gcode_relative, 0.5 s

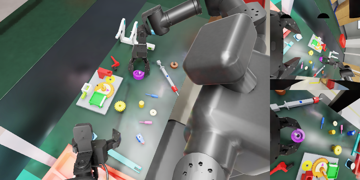R 386 -256 11, -14 31 -94, 90 43 0, 64. L 336 176 191, 40 -57 -71, -82 -57 0, 108. Camera 101 321 886, 25 -46 -85, -88 -47 0

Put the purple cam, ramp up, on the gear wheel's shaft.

T1 G91 G1 X-0.1 Y-0.1 Z40.4 A0.0 B0.0 C0.0 S23.9
T2 G91 G1 X0.0 Y0.0 Z0.0 A0.0 B0.0 C0.0 S107.6
